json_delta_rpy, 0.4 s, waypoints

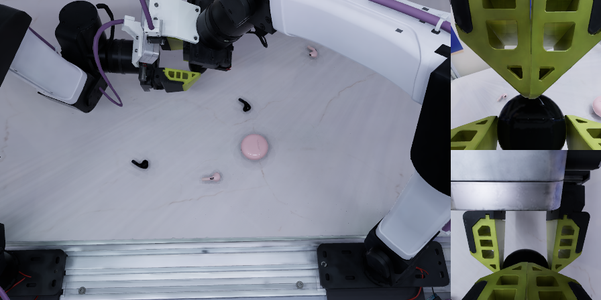R 320 -5 162, 29 44 -85, 95 -5 29, 0. L 332 -10 119, -6 -100 -2, -96 6 -27, 50. Camera -98 -51 706, 41 -1 -91, -2 -100 0

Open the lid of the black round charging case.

{"right": {"position": {"x": 3.7, "y": -15.1, "z": -19.1}, "rotation": {"roll": -1.6, "pitch": 1.2, "yaw": -0.8}, "grip": 0.01}, "left": {"position": {"x": 0.6, "y": 0.0, "z": -0.5}, "rotation": {"roll": -0.1, "pitch": -0.2, "yaw": 0.0}, "grip": 0.09}}
